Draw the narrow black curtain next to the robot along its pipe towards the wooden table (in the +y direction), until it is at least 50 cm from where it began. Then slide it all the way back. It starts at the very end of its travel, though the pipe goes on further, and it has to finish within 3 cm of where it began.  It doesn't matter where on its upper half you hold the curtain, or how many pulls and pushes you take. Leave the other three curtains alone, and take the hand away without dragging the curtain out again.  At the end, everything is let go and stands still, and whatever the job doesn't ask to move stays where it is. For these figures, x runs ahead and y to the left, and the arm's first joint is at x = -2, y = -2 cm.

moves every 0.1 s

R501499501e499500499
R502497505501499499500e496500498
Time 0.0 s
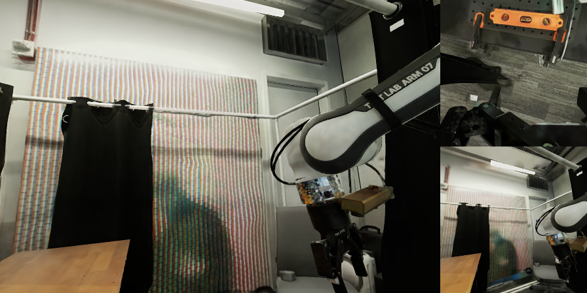C490 R562555366520598494419513442081e625460282

R505493511502498498500e490500495
R508488519504497496500e483500493
R513482528505495494500e475500490
R517477535506493491500e467500489
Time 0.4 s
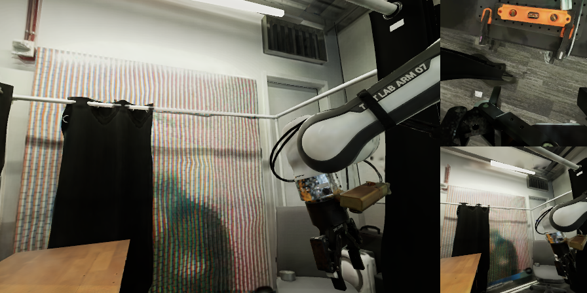C490 R564552371522597498421517441081e621460281

R521472539506492489500e461500490
R525469541505492486500e455500492
R528466542504491484500e450500495
R531463542502491481500e446500499
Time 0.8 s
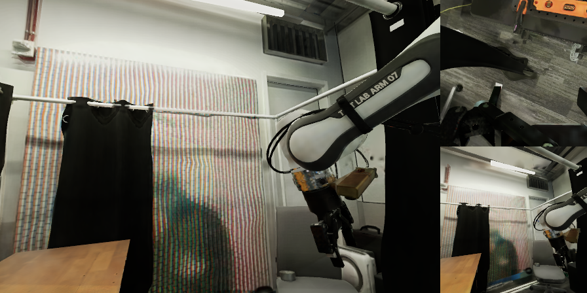C490 R571545383533594508428530437081e609461278

R533461542500491480500e442500504
R534460542497491478500e440500510
R535460542495490477500e439500517
R536460541492491476500e439501523
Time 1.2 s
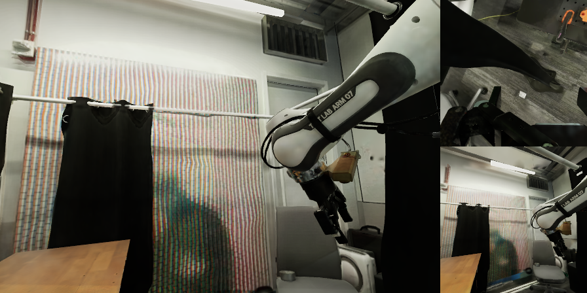C490 R581534396550586512442544431081e592461280

R536461540489491476500e441501530
R536462539486492476500e444502536
R535464538484492477500e447502542
R535467537481493478500e452502546
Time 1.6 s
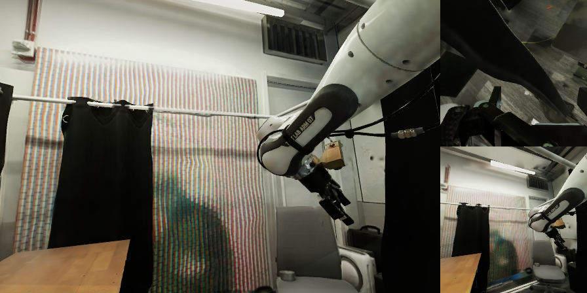C490 R592525408568573508459547422081e576462289

R534469536479494480500e458503550
R534472535478495481500e463503553
R533475534477496483500e470503555
R532477533477496485500e476503555
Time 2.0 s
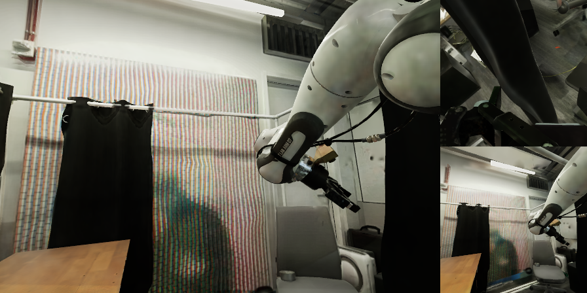C490 R603519419580560499472536411081e565463303

R531480531477497488500e482503554
R530482529477498490500e487503552
R528483526478498492500e492502549
R526485524479499493500e496502546
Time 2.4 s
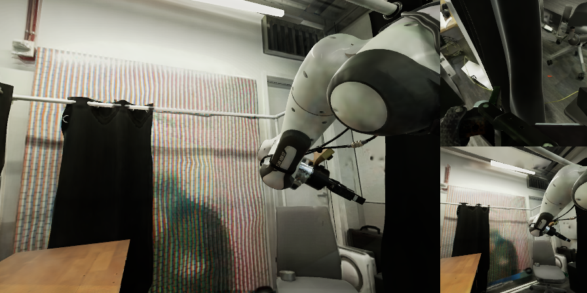C490 R613515427586550490478518404081e560465317

R523486521481499494500e499502541
R520488518484500496500e501501535
R517489514487500497500e503501529
R512489511489500498500e504500522
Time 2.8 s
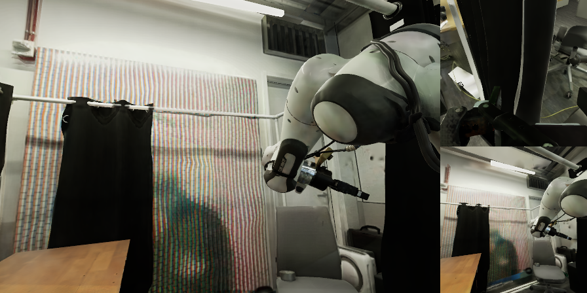C490 R619514432588545484479506402081e560465326

R507490507492500498500e504499516
R503491504495500499500e504499510
R500491502497500499500
R499492500
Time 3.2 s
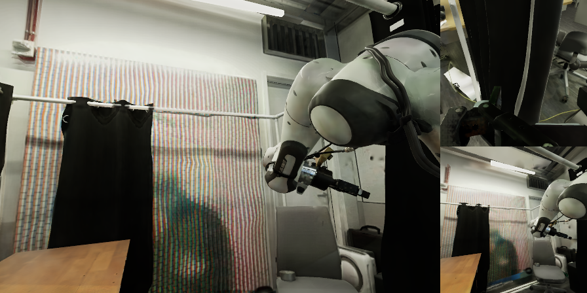C490 R621514434588544482479501402081e560466329

R500492500
R500492500
R500494500
R500496501
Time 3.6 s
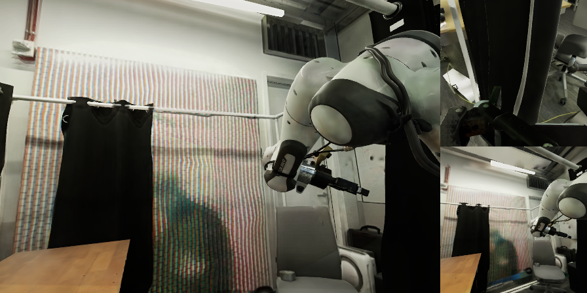C490 R621512434588543481479500402081e560465330

hold
hold
hold
hold
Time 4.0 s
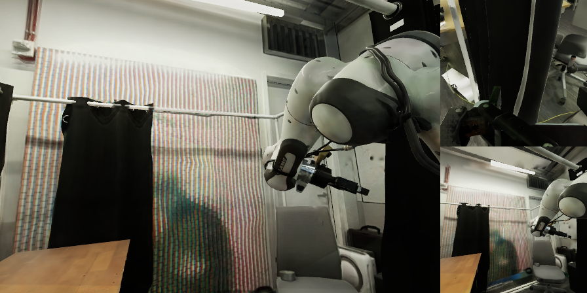C490 R621512434588543481479500402081e561465330

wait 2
R507503499
R513506498
R529513496
R542519495
R550525495
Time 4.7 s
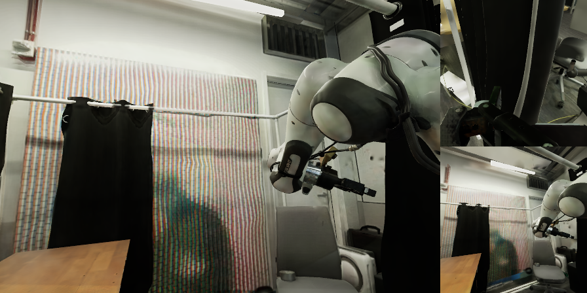C490 R628513433588542479478498403081e562464331

R553528495
R546527495
R538524495503499501500
R526519497503499501500
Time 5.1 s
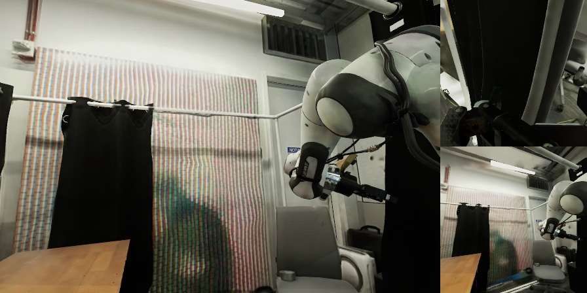C490 R641519431588542478477496403081e565463331

R517514499503498500500
R510510501504498500460
R506507501504498500460
R504506501504499500460
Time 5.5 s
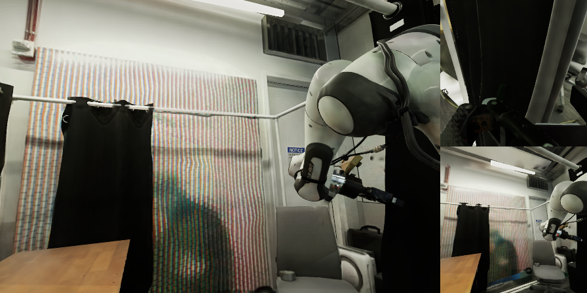C490 R644521430588542478478496403065e566462332

R503505501504499500460
R503505501504499500460
R503505501504499500460
R503505500503499500460
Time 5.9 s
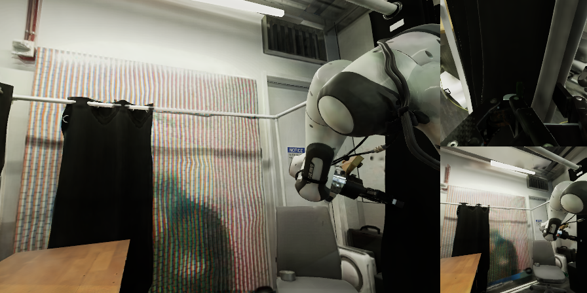C490 R644522431588543479478498402030e566462331

R501503499502499500466
R500501499501499500475
R499500500501499499484
R500499499500500499489
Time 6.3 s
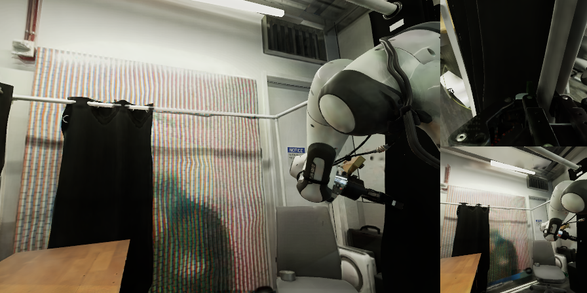C490 R645523431588543481479500402012e566462331

R500499499500500499489
R500499499499500500489
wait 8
R492500497
R485500494
R466500486
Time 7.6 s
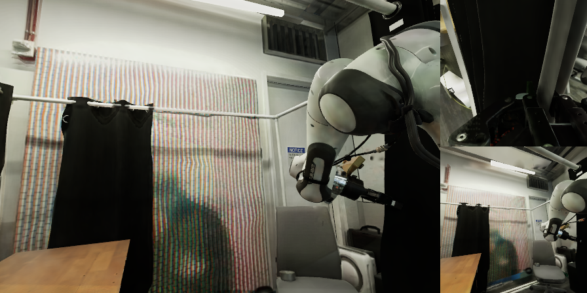C490 R643523430588543481479500402012e565462329

R450500479
R430500471
R418500466
R411500464
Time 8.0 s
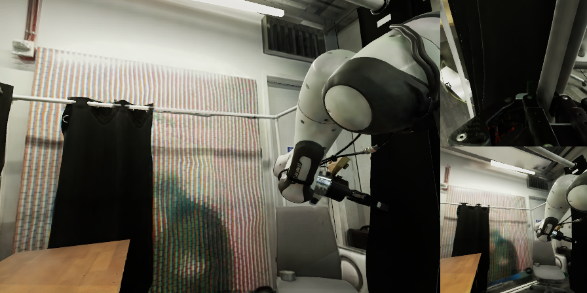C490 R628523424588544481479499402012e563463322

R410500463
R410500463
R410500463
R410500462
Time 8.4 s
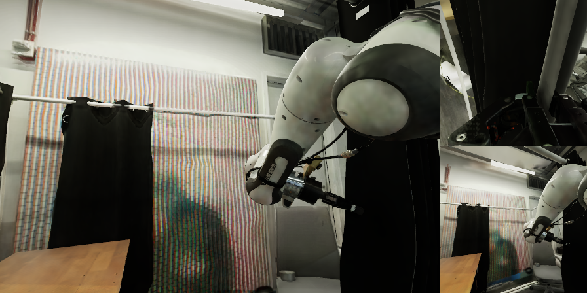C490 R599523413588544482481499402012e557467312

R410499462
R409499462
R408499461
R406499460
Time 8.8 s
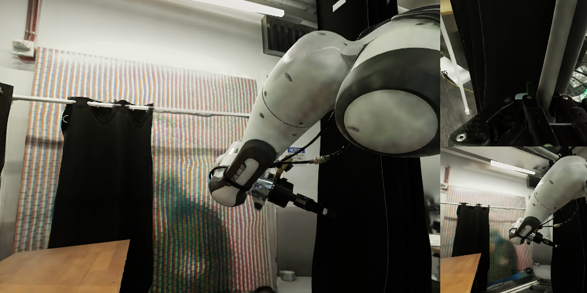C490 R573523403588544483481500402013e552472308

R405499460
R405499459
R405499459499503499490
R409499461499503499490
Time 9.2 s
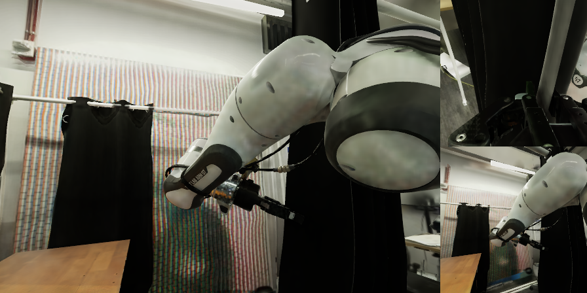C490 R548523393589543484481501402013e545479308

R412499462499503499490
R424499467498503500490
R434499471498503500490
R451499478498503500490
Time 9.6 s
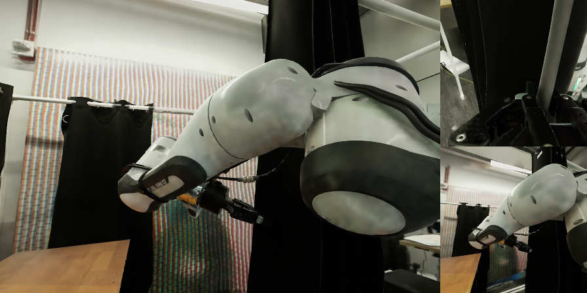C490 R528523385589543484481502402013e539488311

R464499483498503500490
R477500488498503500490
R484500491498502501490
R488500493497502501490
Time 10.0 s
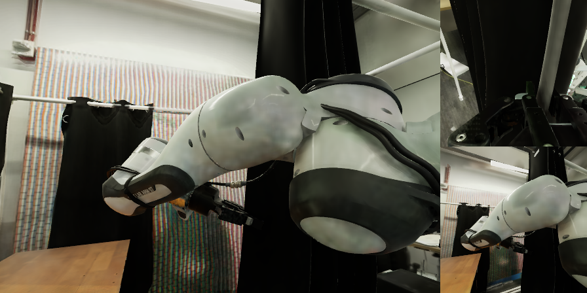C490 R523523383589542483480502402013e536492314

R489500493497502502490
R490500494497502502490
R490500494497501502490
R491500494498501502490
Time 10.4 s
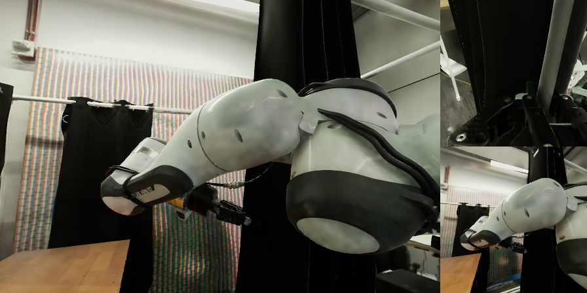C490 R522523382589541481479500402012e536492316

R493500495
R496500496
R497500497
R498500497
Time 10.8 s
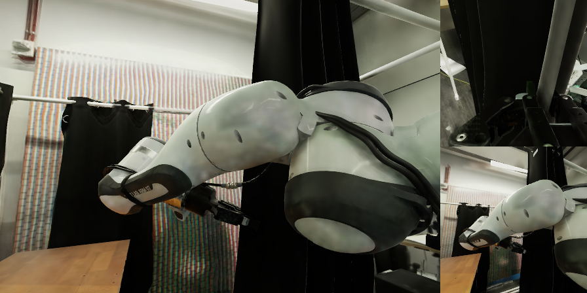C490 R521523382589541481479500402012e536492316

R498500497
R499500498
R499500498
R499500498
R499500498
R499500498
R499500498
R499500498
R499500498
R507500502
R515500506
R533500513
R551500521
R573500530
R588500536
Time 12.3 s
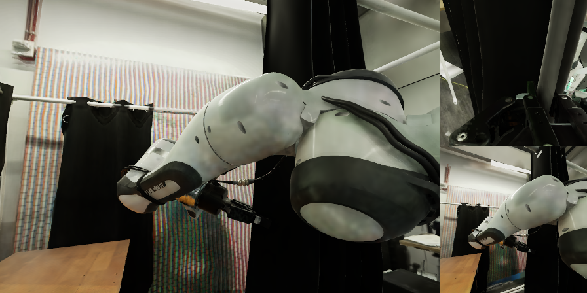C490 R531523386588541478475501403010e538488314

R598500540499496502490
R603500542499495502491
R604500543499495502491
R603500542499494502491
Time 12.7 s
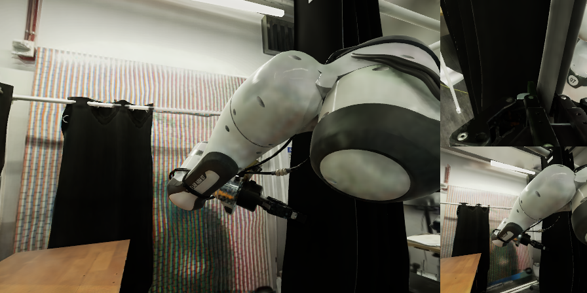C490 R556523395588542476473501404009e545479310

R602500542499494502491
R601500542498493502491
R600500541498493502492
R599500541498493501492
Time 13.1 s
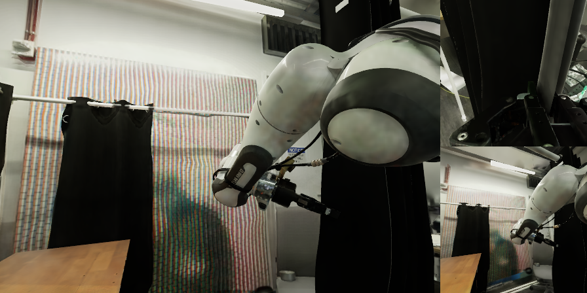C490 R583523406587543476473502404009e551472312

R598500541498493501492
R597499540497493501492
R598499540497493501492
R598499540497493500492
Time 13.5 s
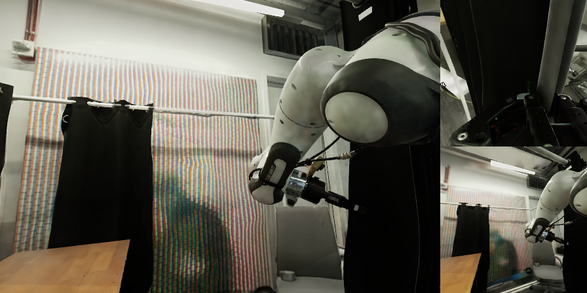C490 R608523416587544477474503404009e557467317

R592499538497494500492
R586499536496494500492
R575499531496494500492
R566499528497493500492
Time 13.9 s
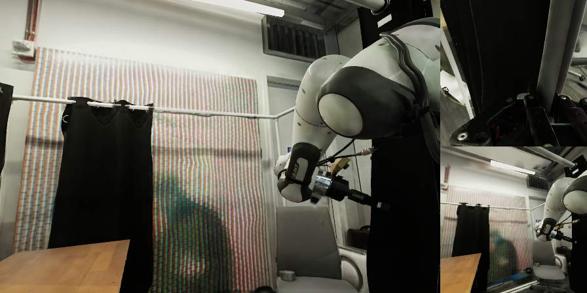C490 R629523424587544477473502404009e562464325

R554499523497493499492
R546499520497493499492
R535499515496494498492
R528499512496494498492
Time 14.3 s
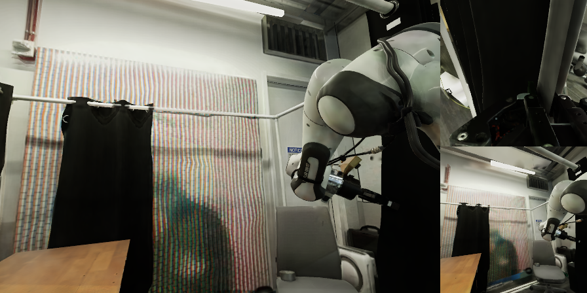C490 R641523429587545478474503404009e565462330

R521499509496494498492
R516499508496494498492
R514499507496494498492
R514499507496494498492
R514499507496494498492
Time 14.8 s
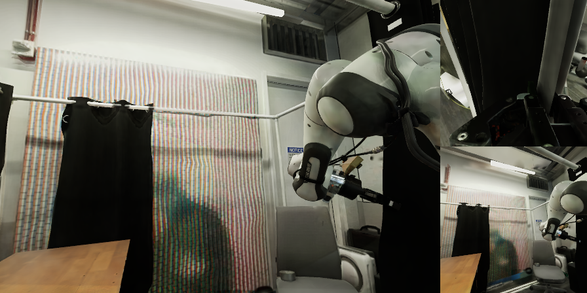C490 R642523429587545478474503404009e565462331

R514499507496494498492
R513499506496494498492
R510499505496494498491
R505500503497496499491
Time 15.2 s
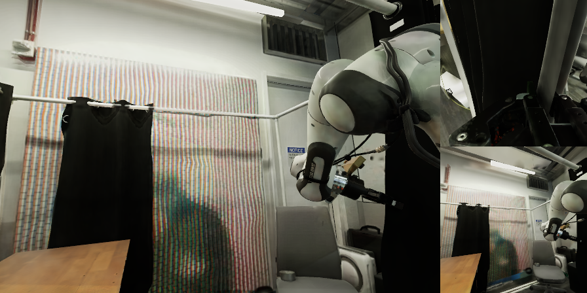C490 R645523431587544479476500403011e567461332

R503500502499497499490
R503500502
R502500502
R502500502
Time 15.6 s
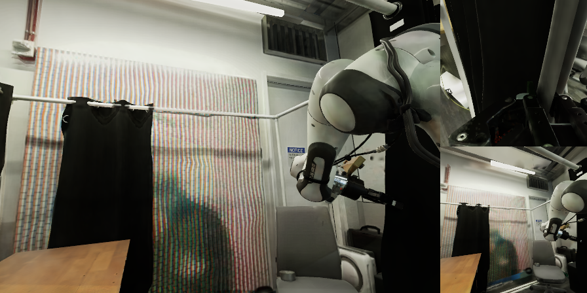C490 R645523431588543479477499403011e567461332

R502500502
R502500502
R502500502
R502500502
R502500502
R502500502
R502500502500499500530
